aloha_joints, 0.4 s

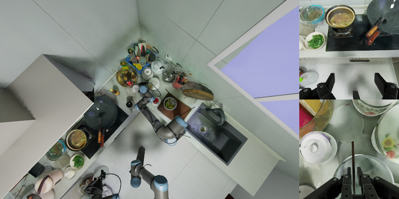R joints -96 -115 -92 -58 87 33, 635 -522 114, 10 -9 -99, -65 -76 0, 17. L joints -46 -53 -110 -85 73 40, 370 358 413, 48 2 -88, 0 -100 -2, 87. Camera 418 -394 1453, 7 -7 -100, -74 -67 0
[-0.801, -0.930, -1.919, -1.489, 1.272, 0.706, 0.99, -1.683, -2.005, -1.601, -1.008, 1.521, 0.584, 0.20]

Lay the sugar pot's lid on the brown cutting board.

[-0.801, -0.930, -1.919, -1.489, 1.272, 0.706, 1.00, -1.683, -1.984, -1.568, -1.063, 1.521, 0.583, 0.37]
